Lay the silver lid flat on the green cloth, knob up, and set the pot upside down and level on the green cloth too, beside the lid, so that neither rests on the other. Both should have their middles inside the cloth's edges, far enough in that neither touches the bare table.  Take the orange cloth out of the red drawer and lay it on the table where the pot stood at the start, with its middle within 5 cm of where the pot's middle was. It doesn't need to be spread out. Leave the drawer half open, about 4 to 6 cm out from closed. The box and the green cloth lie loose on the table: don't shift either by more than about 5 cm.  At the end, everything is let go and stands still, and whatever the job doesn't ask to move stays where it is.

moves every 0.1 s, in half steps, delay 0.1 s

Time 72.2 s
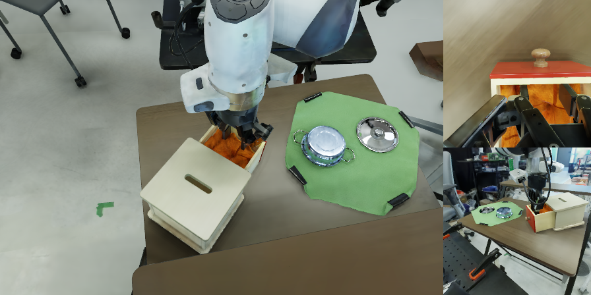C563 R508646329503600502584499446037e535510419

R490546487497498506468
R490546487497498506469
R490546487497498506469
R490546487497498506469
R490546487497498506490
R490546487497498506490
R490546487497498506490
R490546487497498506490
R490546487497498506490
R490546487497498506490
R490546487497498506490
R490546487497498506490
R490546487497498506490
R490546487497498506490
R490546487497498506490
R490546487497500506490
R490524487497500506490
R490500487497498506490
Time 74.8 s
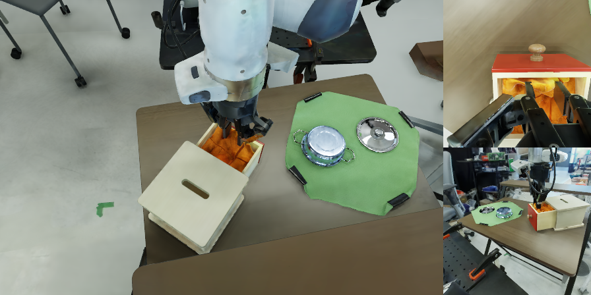C563 R507637327503600500585498448030e534507422

R496442507501504507490
R499466507501504507490
R497488508501502507490
R497500508503502506490
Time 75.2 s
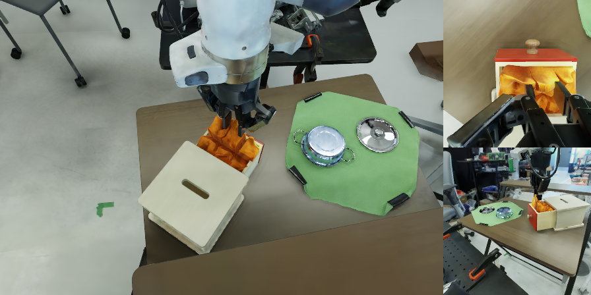C563 R507628327503600500585497448030e534503426

R496502510503502506490
R496500507503502506490
R496500507501502507490
R496498504
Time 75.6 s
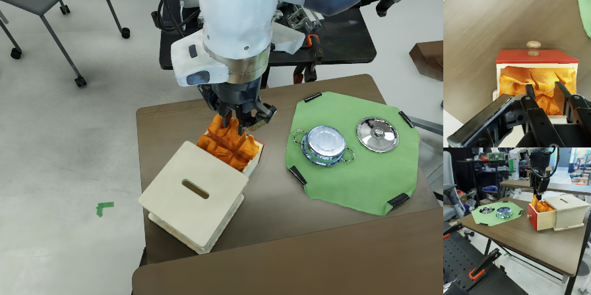C563 R507628327502600500585499448030e534502426

R497498503
hold
R496498499
hold
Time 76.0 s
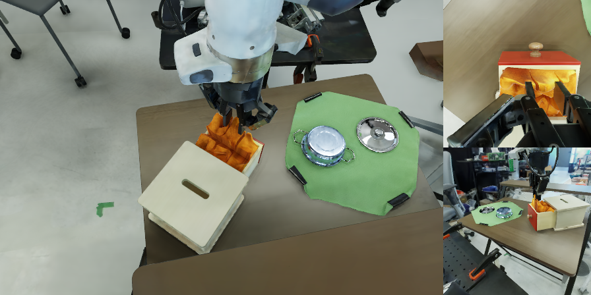C563 R507628328500600501585501447030e535502426

hold
hold
hold
hold
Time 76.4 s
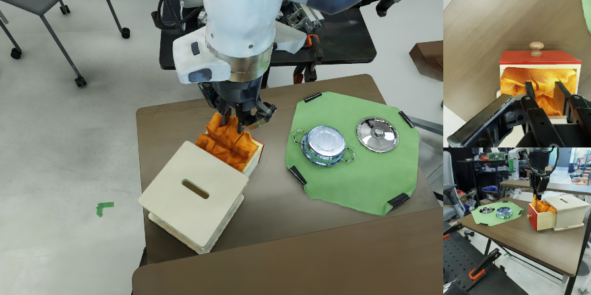C563 R506628328500600501585501447030e535502426

hold
hold
hold
hold
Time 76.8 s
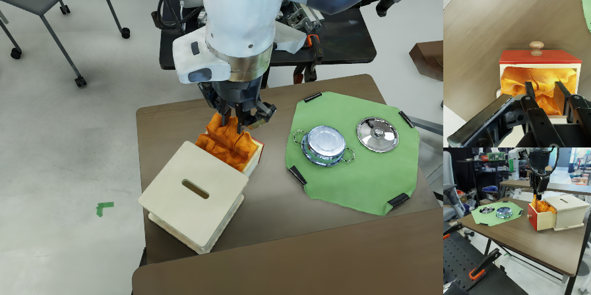C563 R506628328500600501585500447030e535502426

hold
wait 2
R503490500
R503478500
R504442504
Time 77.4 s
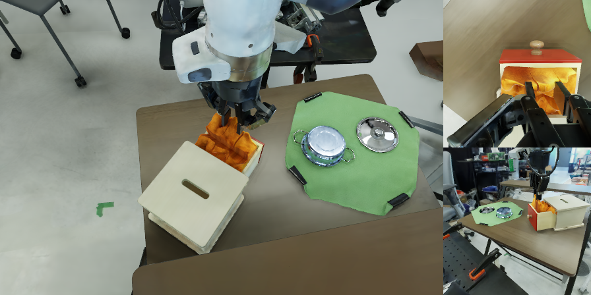C563 R506627328500600500585501447030e535502427

R507410507
R508382514
R510368521504502496490
R482394527504500496490
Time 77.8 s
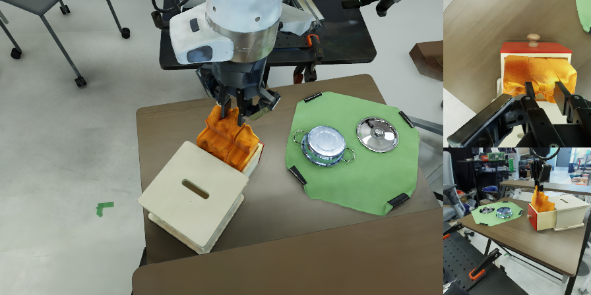C563 R506616327499600498585500448030e533498431

R452424531506496497490
R436458529507496499490
R422484529507492499490
R415500528507488499490
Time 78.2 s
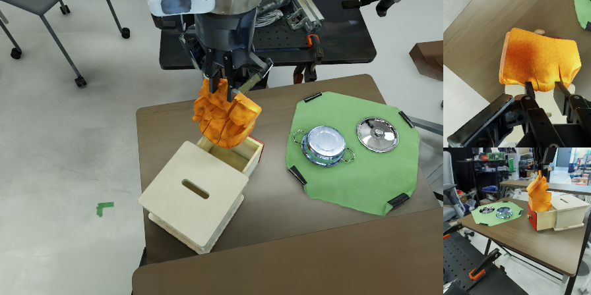C563 R499604329499600498585500448030e530493438

R409504528506486497490
R435504522506488497490
R435502520506488497490
R435502517506486497490
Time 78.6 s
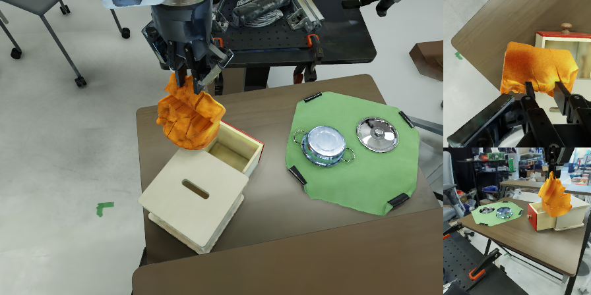C563 R486604333499600499587500451030e526493438

R422502518506484497490
R439502513504488496490
R433512510504488496490
R431522507504488496490
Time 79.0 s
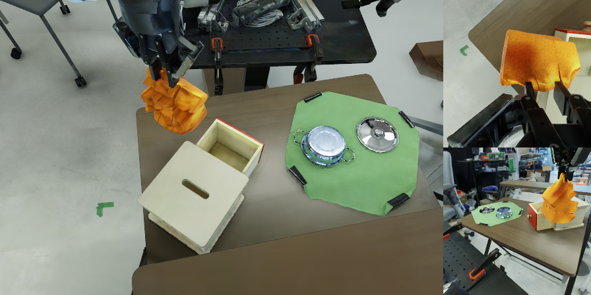C563 R476604336499600499589501455030e523493438

R425532504504486496490
R438558497504488496490
R453580487503492497490
R472588477501494496490
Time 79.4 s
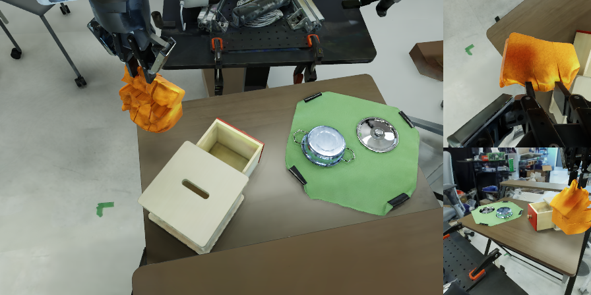C563 R465608340499600500591501459030e520494436

R485600470500494497490
R490604467500494497490
R490600467
R497596486
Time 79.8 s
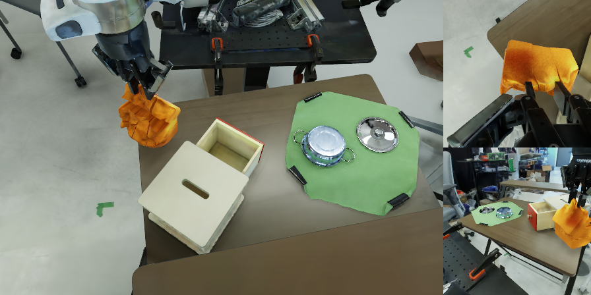C563 R464621340499600502592501460030e519499429

R504594501
R504570504
R511560523
R517548534
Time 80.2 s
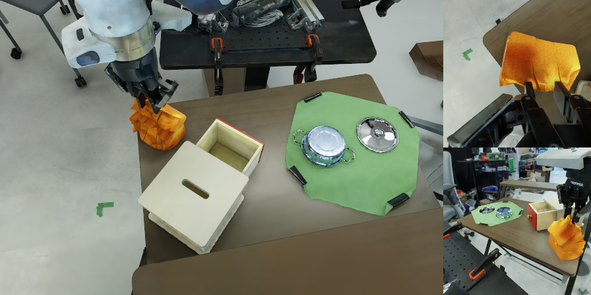C563 R464633342499600502592502461030e519503425

R515538530
R521534538
R523530537
R523522534496498496490
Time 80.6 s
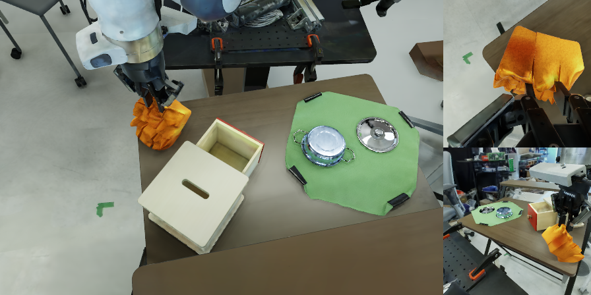C563 R466639347498600503592502461030e519503425

R521514527496498496490
R518510521496498496490
R517512517496498496490
R516514513496498496490
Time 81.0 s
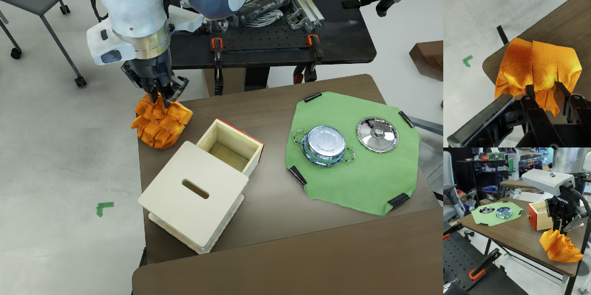C563 R467641351498600502592502461030e519502426

R514516511
R513514510
R511514509
R510514507
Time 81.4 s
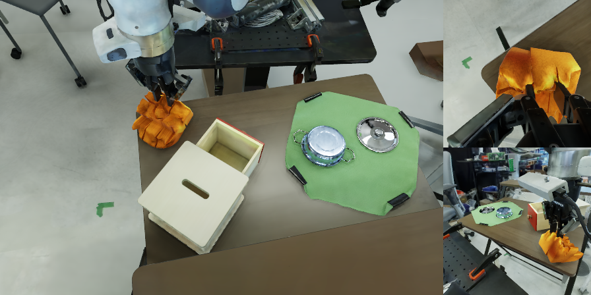C563 R469643353498600502592502461030e519502427

R508510503
R507506499
R504502496
R503502494
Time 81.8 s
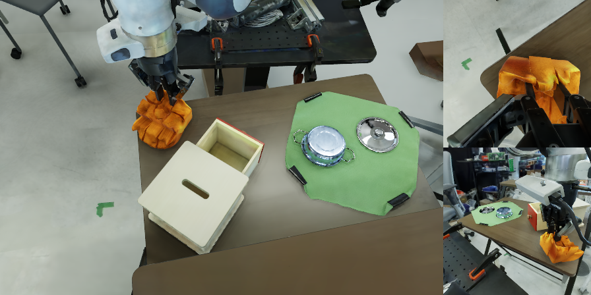C563 R469644355499600502592502461030e519502427

R501500496
hold
hold
hold
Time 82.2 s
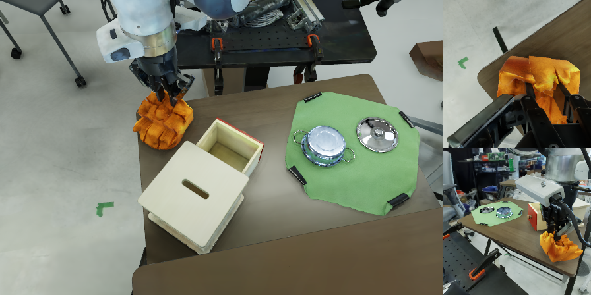C563 R470644354500600501592500462030e520502427

hold
hold
R499500499500500500519
R499500499500500500519
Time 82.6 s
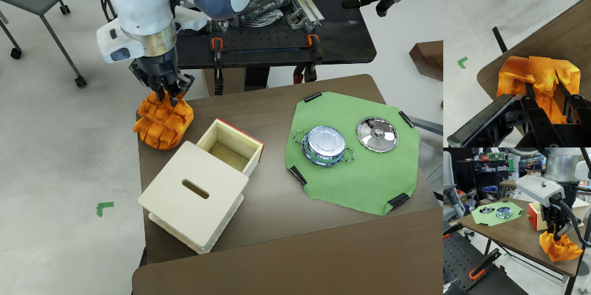C563 R470644354500600500592500462030e520502427

R499502499500500500519
R499500499500500500512
hold
hold
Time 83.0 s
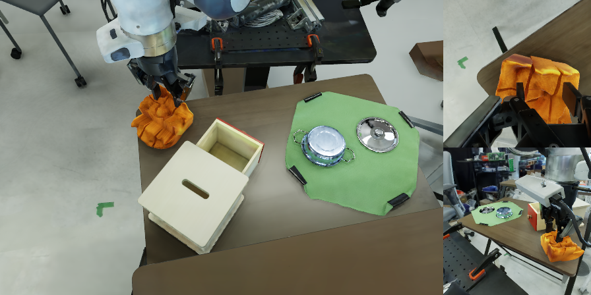C563 R470644354500600500593500462049e519502427

hold
hold
hold
hold
